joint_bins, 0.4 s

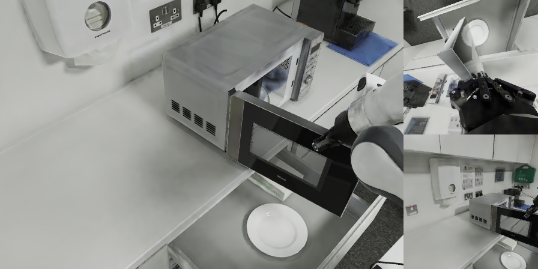R joints -27 -63 28 -161 33 129 -15, 381 10 231, 50 -7 -86, 12 99 -1, 0. Camera 93 579 848, 55 -44 -71, -62 -78 0

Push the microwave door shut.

130 169 80 124 141 184 59 1
